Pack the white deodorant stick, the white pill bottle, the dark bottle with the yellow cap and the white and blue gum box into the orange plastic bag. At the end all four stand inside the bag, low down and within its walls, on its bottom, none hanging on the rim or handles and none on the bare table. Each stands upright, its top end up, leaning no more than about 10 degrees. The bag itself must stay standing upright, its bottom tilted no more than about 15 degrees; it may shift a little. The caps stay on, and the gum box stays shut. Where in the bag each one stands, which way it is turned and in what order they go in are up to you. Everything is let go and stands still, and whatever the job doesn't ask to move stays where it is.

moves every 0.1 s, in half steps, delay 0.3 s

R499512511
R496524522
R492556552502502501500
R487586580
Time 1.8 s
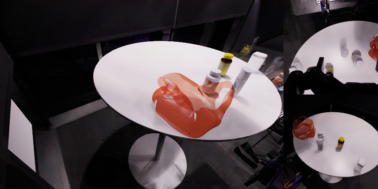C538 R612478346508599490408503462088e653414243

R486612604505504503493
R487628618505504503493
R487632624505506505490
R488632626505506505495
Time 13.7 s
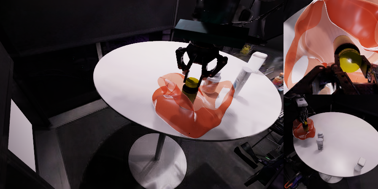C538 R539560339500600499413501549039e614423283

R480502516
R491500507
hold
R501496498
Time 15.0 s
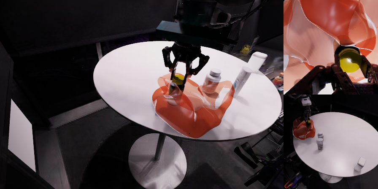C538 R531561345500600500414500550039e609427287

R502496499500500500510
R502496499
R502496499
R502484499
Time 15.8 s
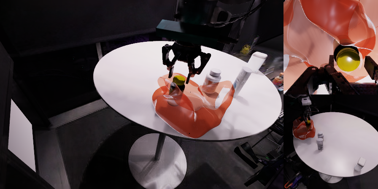C538 R531560345500600500413500550056e609427287

R568468535
R611482556498500501500
R643492566498502501500
R661498569497502503506
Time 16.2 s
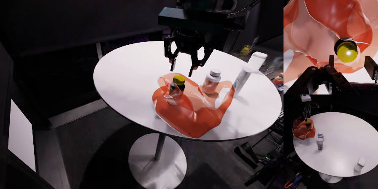C538 R534553347501600501414500551056e613424285

R662500567497502503506
R640500554497500505505
R616502544498500507500
R578502526498498509500
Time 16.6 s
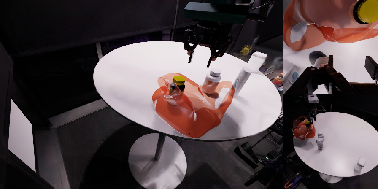C538 R553552358503600500415502553060e619422285

R549504513500498508500
R521504502500498508500
R503504495500498508500
R496504493500496508500
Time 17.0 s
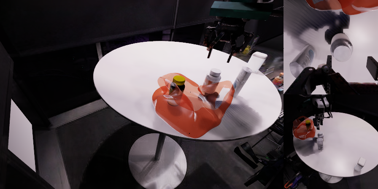C538 R572552367504600499416504554063e624420285

R496504493500496508500
R496506493500498508500
R496504493500498508500
R496504495502498508500
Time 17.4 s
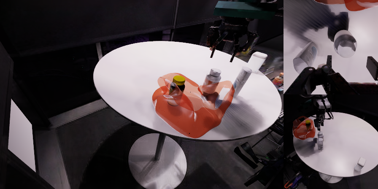C538 R574551368504600499416504554063e625420285

hold
hold
hold
hold
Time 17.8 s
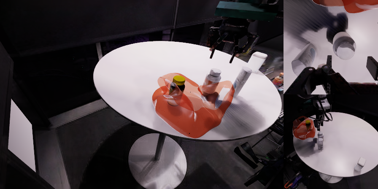C538 R573552367501600500416501553063e626419285

hold
hold
hold
hold
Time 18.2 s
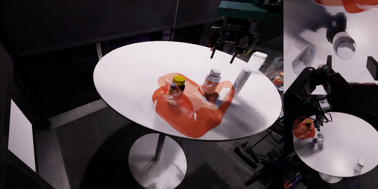C538 R574552367500600500415500553063e626419284

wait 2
R501518502
R501536502
R501554502
R501570502
R499570504
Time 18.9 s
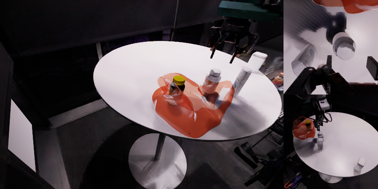C538 R574552367500600500415500553063e626419285

R497564505
R497548505
R495534505
R495522505498498501493
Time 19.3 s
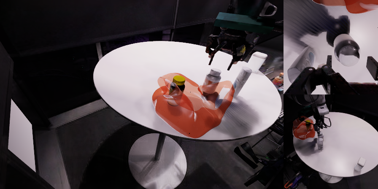C538 R574560366500600500416500554063e624421288

R496516507498498501493
R496512507498500501488
R496512507499500498494
R496512507
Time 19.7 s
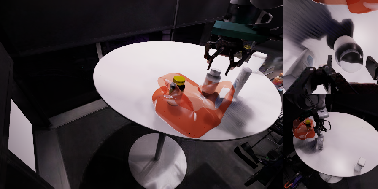C538 R574564366500600500416500554058e622423290

R495512505
R494510508
R494508508
R494504508
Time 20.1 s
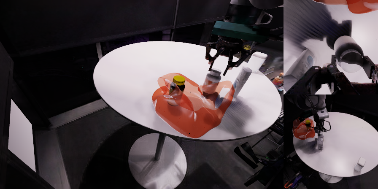C538 R574564366500600500416500554049e622423290

R497500505
hold
hold
R501498498500500500460
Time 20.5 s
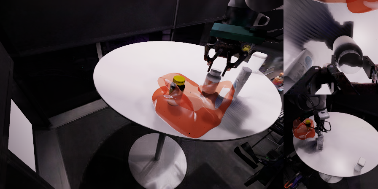C538 R574566367500600499416500554049e621424292

R503498497500500500460
R504498499500500500460
R504498499500500500461
R504498499500500500461
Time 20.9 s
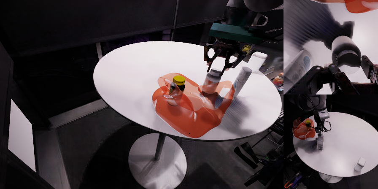C538 R573566367500600500415500553043e621424292

R504498499500500500461
R504498499
R504498499
R504498499
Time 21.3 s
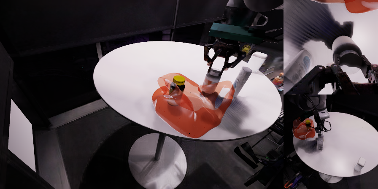C538 R573565367500600500415500553040e621424292

R504498499
R504484499
R503472497
R503430495
R502392493499502498490
R494352485499506498490
R485326477500512500490
R469344457502516499490
R457370437502516499490
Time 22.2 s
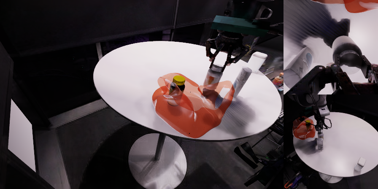C538 R573558367500600499416500554040e624421288

R435422408499518498490
R419462388499520498490
R406490373499520498490
R403502363499520498490
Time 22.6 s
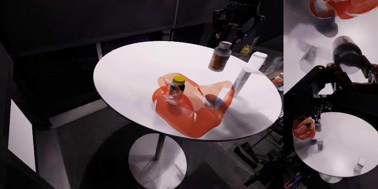C538 R569536362499600500419499559040e630416276

R413506377499518498490
R427506394502516499490
R451510429502510499490
R471514456502508501490
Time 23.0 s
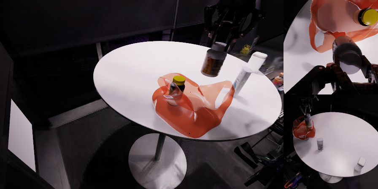C538 R552534342500600499425501566040e630415270

R486510481502506501490
R494508493
R495504497
R494502500
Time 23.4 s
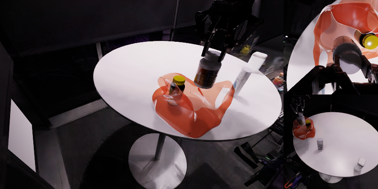C538 R546535333501600499427502569040e629415268

R494502500
R494502500
R495502497
R497502497
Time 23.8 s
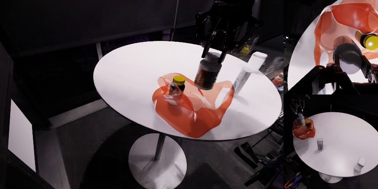C538 R546536332501600499428502569040e629415268

hold
hold
hold
R503498503
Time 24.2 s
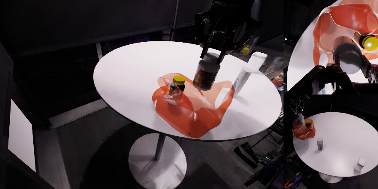C538 R545536332500600499429501570040e629415268

hold
hold
hold
hold
hold
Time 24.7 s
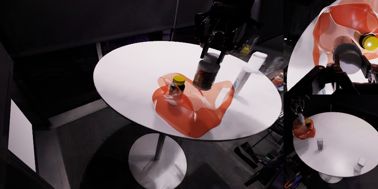C538 R545536332500600500429501570040e629415268

R500504500
R498510501
R498524499500498500490
R498540499500496500490
R496552499
R496562501
R495566504
R495566504
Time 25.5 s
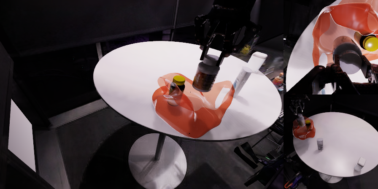C538 R546538332500600500429500570040e628415269

R495572504
R495578504
R492584500
R491588498
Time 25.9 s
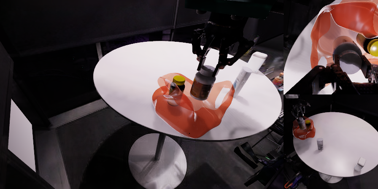C538 R546547332500600500428500569040e625416272

R475576486
R460566476
R447544467
R438526463
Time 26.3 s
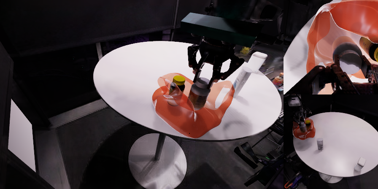C538 R545558332500600500428500569040e620419277

R445514474
R454510484
R470510496
R480510503
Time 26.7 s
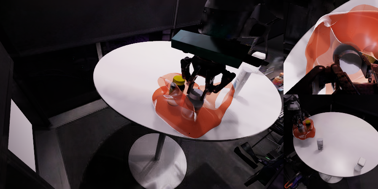C538 R540563326500600500427500569040e616421279

R487512504
R489510505
R488510503
R489510505
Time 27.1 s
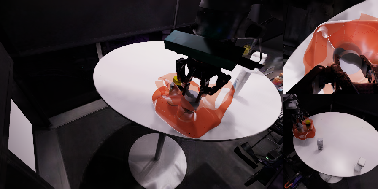C538 R537563324499600500427499569040e614422279

R490510503
R494508502
R499504502
hold
R502498501
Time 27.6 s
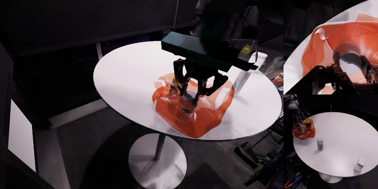C538 R536564325499600500428500569040e613422280

R504496501
R504496499
R504498499
R502498499
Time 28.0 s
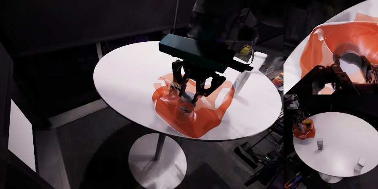C538 R535565325500600500428500569040e612423280

R502498499
R502498499
R502498499
R502498499
R501498498
R502498499
R502498499
R502498499
R502498499
R502498499
R502496499500500500516
R502496499500500500516
R502496499500500500516
R503498497500500500510
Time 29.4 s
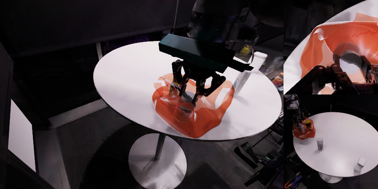C538 R535564325500600500428501569040e612423280

R503500497
R503502497
R503490497
R503476497
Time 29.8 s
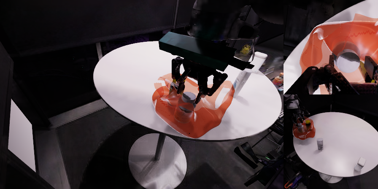C538 R535564325500600500428500569056e613423280

R501454498
R501438498
R513444509
R524456518
R558472544499490502500
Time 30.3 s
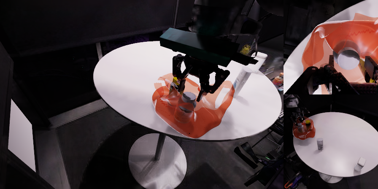C538 R536560325501600500428501569056e614422278

R589486566497480503500
R619492589497470503500
R634494600495462504500
R639494602495454504500
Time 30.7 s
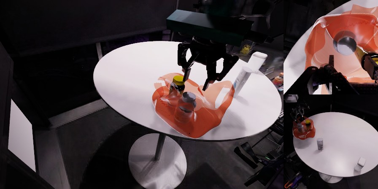C538 R540553329502600501426500567056e619419276

R638494600495448505500
R633494598497444505500
R631496596497440505500
R629498599497436505505
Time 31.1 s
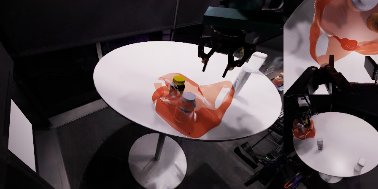C538 R561553346502600501415502552056e625417277

R630500601497434505505
R631500604497432505500
R628502609497432503500
R624504615497432503500
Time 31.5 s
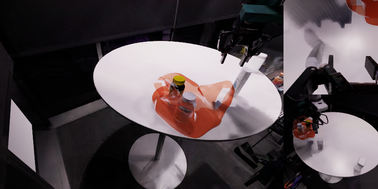C538 R582552361502600501403502524060e631417279

R621508622497434503500
R621514628497434503500
R624516631497436503500
R625518633497440503500
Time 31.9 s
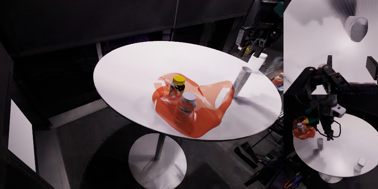C538 R605550375502600501400502491061e635417283

R623520636497444503500
R621520636497450503505
R619522637497454505505
R606522626497464505500
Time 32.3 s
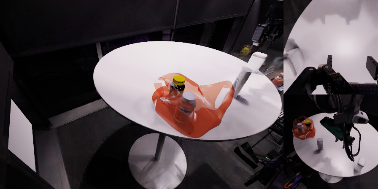C538 R626549391502600501408502460061e638420292

R591522616497474505500
R561524593498484507500
R538522575500490506500
R513522553500494506500
